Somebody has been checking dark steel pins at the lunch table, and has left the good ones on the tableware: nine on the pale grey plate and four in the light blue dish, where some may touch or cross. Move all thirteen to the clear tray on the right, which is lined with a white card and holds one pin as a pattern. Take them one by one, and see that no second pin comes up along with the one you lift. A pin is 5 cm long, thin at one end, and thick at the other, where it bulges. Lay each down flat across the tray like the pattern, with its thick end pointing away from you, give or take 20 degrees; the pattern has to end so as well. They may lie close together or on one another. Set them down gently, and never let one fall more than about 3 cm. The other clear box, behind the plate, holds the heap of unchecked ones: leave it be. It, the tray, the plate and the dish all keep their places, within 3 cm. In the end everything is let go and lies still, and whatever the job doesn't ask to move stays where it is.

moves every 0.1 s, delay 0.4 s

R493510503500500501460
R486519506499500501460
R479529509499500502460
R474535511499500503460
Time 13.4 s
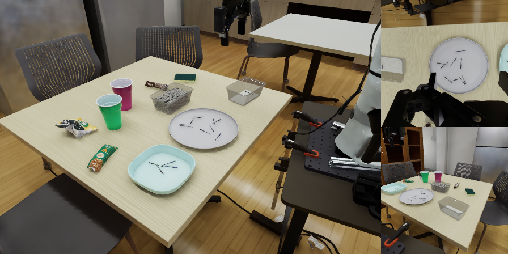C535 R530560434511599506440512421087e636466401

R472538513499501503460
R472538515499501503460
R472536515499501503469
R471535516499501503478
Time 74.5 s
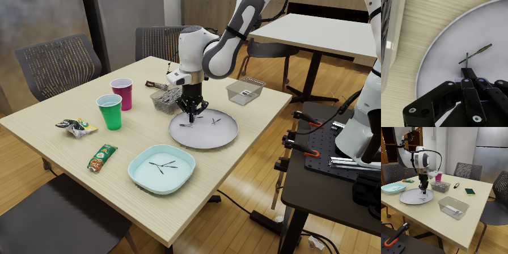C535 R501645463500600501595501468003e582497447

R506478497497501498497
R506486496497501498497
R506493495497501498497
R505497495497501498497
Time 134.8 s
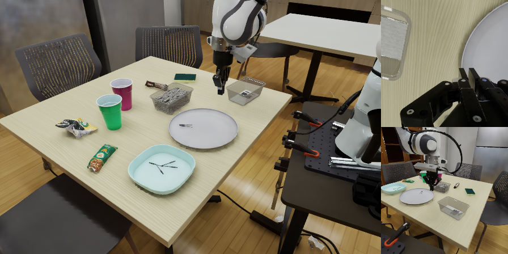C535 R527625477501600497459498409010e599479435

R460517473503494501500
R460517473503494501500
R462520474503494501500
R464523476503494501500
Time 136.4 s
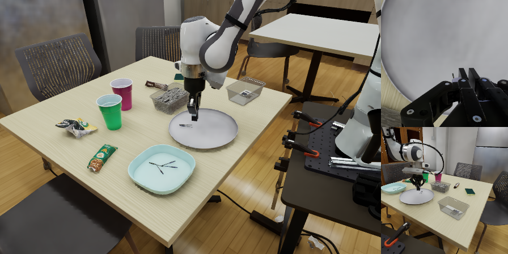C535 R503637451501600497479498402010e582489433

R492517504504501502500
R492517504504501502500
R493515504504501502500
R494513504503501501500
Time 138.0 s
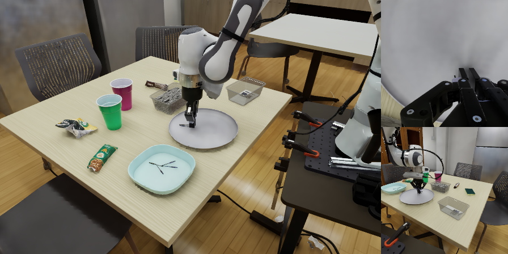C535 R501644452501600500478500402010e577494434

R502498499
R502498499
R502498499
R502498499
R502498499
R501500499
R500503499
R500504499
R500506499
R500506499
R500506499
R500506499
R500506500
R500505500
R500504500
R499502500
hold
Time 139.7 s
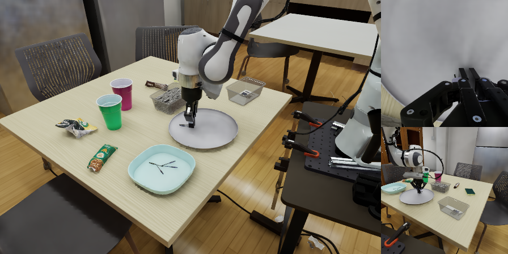C535 R501645452501600500478500402010e577494434

hold
hold
hold
hold
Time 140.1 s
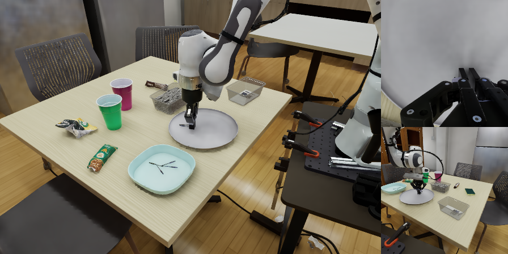C535 R501646452500600500478500402010e576495434

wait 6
R501501500
hold
hold
hold
R501501500500500500490
R500501500500500500490
R500501500500500500492
hold
hold
hold
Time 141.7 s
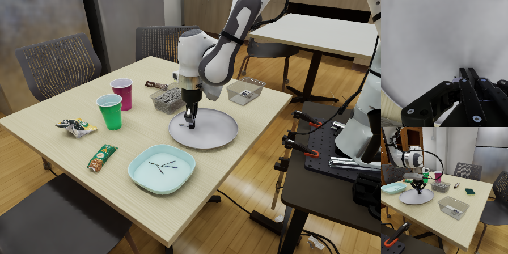C535 R501646452500600500478500402005e576495434

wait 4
R500495500
R500488500
R500481500
R500473500
R502467499
R504464497
R506470496
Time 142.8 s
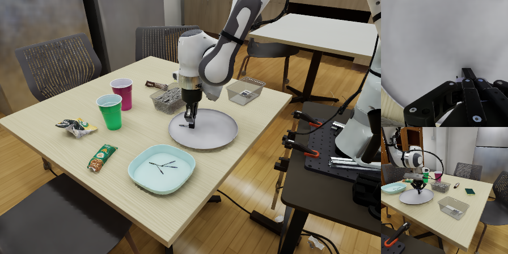C535 R500645452500600500478500402001e577494434

R508478495
R510486495
R511490494
R509492495
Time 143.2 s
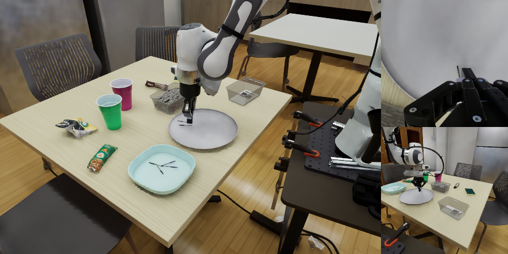C535 R498639453499600502478502402001e579492433

R506493497
R503495498
R501498499
hold
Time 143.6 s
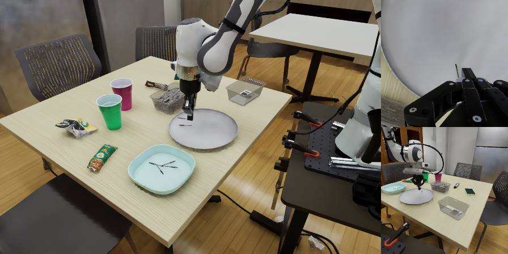C535 R500636452500600501478501403001e581490432

R499502500
R498502501
R498502501
R498502501
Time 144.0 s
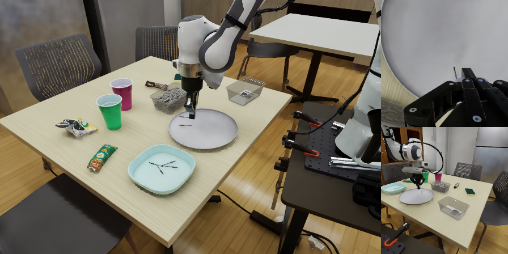C535 R501635452500600500477500403001e582488432

R498502501
R498502501
R498502501
R498502501
R508499510500502500499
R517497518500504500499
R527495526500506500499
R535491530500507500499
R539488531501507501499
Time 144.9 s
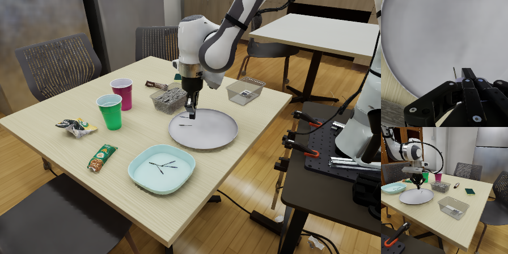C535 R501635452500600500478500402001e582488432

R539485531501507501499
R539484529502508502499
R539484528502508502499
R539485528502508502499
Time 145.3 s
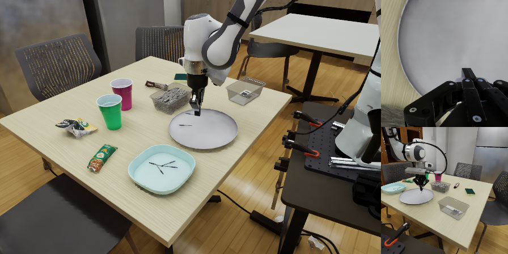C535 R507635459502600499472499404001e585487435

R538485528501508502499
R538485528501508502499
R538486529502508502499
R538486529502507501499
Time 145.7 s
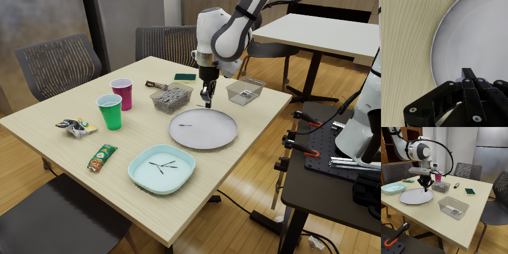C535 R519632470502600499464500407001e592483436

R537486528502507501499
R537486528502508502499
R537486528502508501499
R537486528502508501499
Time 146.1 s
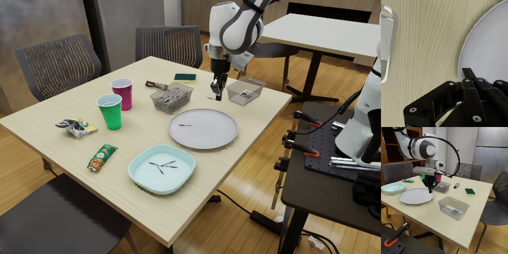C535 R530629480502600498456499410001e597481437

R537486528502508501499
R537486527501508501499
R537486527501508501499
R538487527501508501499
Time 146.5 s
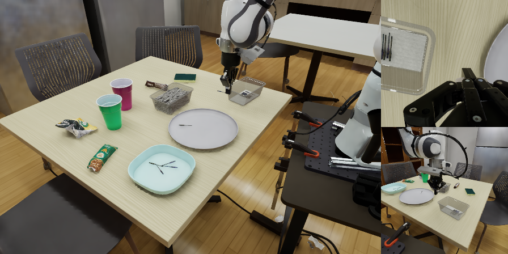C535 R540627489501600499449500414001e602478438

R538488527501508500499
R536498525500507500499
R534506523500507500499
R526519517500507500499
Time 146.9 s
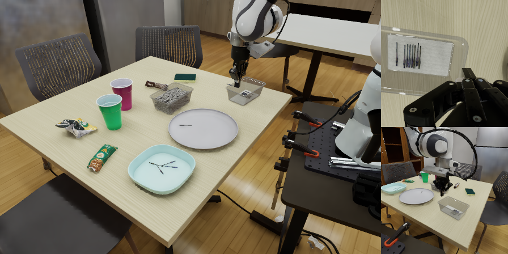C535 R551624499500600500442500419001e606477439

R518530512500507500499
R508527507501505500499
R501530505501504500499
R498528505502503500499
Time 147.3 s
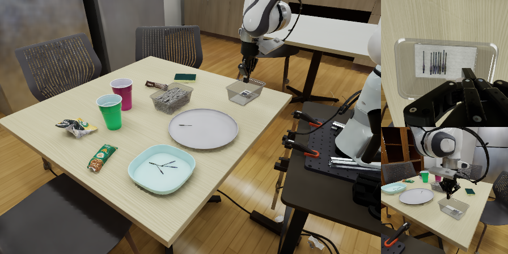C535 R560624506500600500436500423001e609477440

R496522506502503501499
R496520507502503501499
R496518507502503500499
R496516508502503500499
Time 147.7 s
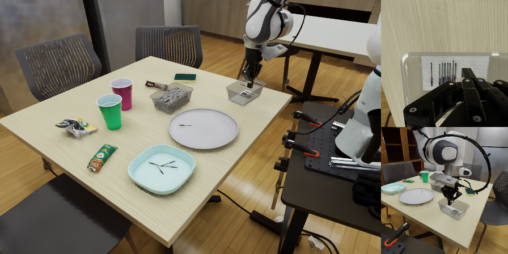C535 R564633507501600498433499425001e607480445

R496513508502503500499
R496511508503502500499
R496511507503502500499
R496511507503502500499
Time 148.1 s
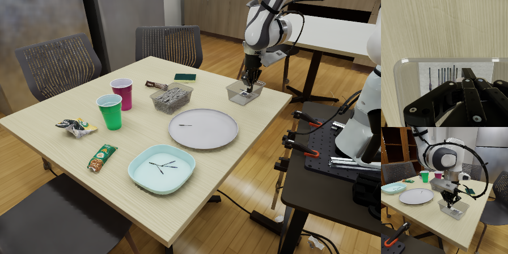C535 R564637507501600498433499426001e605483448

R496510506502502500499
R496509507502502500499
R496509507502502500499
R496507507503502500499
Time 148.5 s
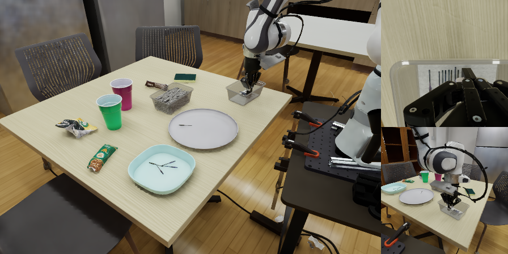C535 R564641507500600498432499426001e604485450

R496505506503502500499
R497504506503502500499
R497502506503502500499
R497502506503502500499
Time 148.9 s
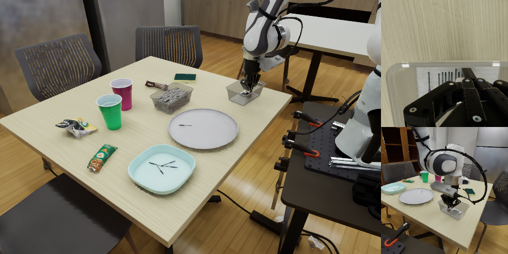C535 R564643507501600498432499426001e603486451

R497502506502502500499
R497502504
R498502503
R499501502
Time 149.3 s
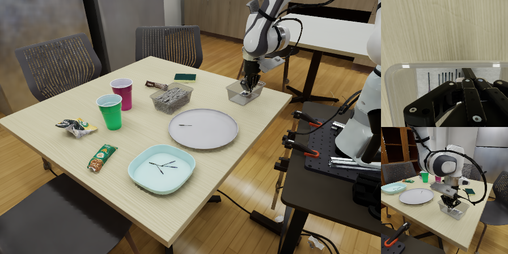C535 R564643507500600498432499427001e603487452

hold
hold
hold
hold
